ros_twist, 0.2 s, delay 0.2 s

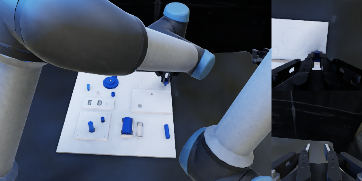R 512 -493 172, 89 -6 -45, -2 -99 10, 30. L 527 -165 52, 1 -1 -100, -8 -100 1, 11. Camera -101 42 717, 65 -9 -75, -12 -99 2

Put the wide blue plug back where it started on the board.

right_twist: {linear: {x: 0.000, y: 0.000, z: 0.000}, angular: {x: 0.00, y: 0.00, z: 0.00}}
right_gripper: {position: 0.030}
left_twist: {linear: {x: -0.001, y: 0.000, z: -0.012}, angular: {x: 0.00, y: 0.00, z: 0.00}}
left_gripper: {position: 0.000}
